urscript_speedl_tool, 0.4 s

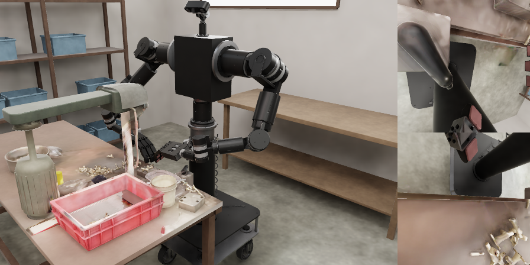R -363 911 2097, 89 42 20, 2 39 -92, 117, tips -37 84 167, 70 210 227, 66 239 203, 64 257 170. L -104 868 1904, 30 14 94, 79 -59 -17, 117, tips -32 -92 165, 54 -218 212, 49 -244 186, 47 -262 154. Base. Camera 924, 0 34 94, 100 0 0

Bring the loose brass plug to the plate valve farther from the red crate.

speedl(in_tool([-0.008, -0.023, 0.038, 0.08, 0.14, -0.05]), a=5) # right
rq_move(0) # right
set_thumb([0.000, 0.000, 0.000]) # right
set_index([0.000, 0.000, 0.000]) # right
set_middle([0.000, 0.000, 0.000]) # right
set_ring([0.000, 0.000, 0.000]) # right
speedl(in_tool([-0.004, -0.010, 0.000, 0.00, 0.00, 0.00]), a=5) # left
rq_move(10) # left
set_thumb([0.000, 0.000, 0.000]) # left
set_index([0.000, 0.000, 0.000]) # left
set_middle([0.000, 0.000, 0.000]) # left
set_ring([0.000, 0.000, 0.000]) # left
set_base([0.000, 0.000, 0.000])
